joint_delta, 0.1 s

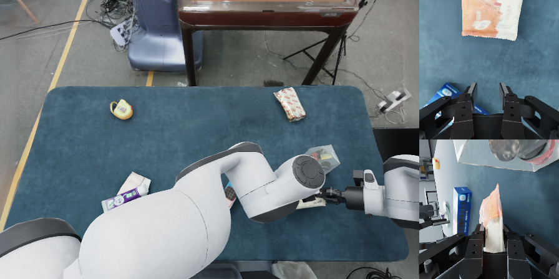R joints -34 21 -11 -137 53 108 -116, 362 -393 68, 21 80 -56, -15 -54 -83, 17. L joints -25 25 -30 -116 19 137 -30, 351 -233 109, 0 1 -100, -99 -14 0, 32. Camera 240 -35 874, 39 -2 -92, -3 -100 0

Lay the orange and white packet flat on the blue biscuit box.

R510436500463488493533483 L537447491432471527532499
